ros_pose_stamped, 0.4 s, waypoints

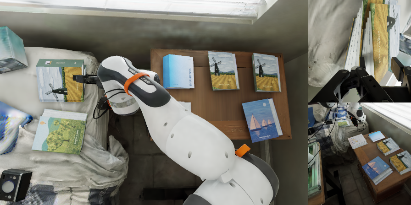R 663 535 60, 23 83 -50, -20 55 81, 46. Camera 427 323 876, 15 -9 -98, -5 -100 8
pose: {position: {x: 0.6629, y: 0.5348, z: 0.0597}, orientation: {x: -0.035, y: 0.866, z: 0.475, w: 0.151}}
gripper: {position: 0.0462}

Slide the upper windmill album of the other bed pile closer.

pose: {position: {x: 0.6626, y: 0.5343, z: 0.0593}, orientation: {x: -0.035, y: 0.866, z: 0.475, w: 0.151}}
gripper: {position: 0.0031}
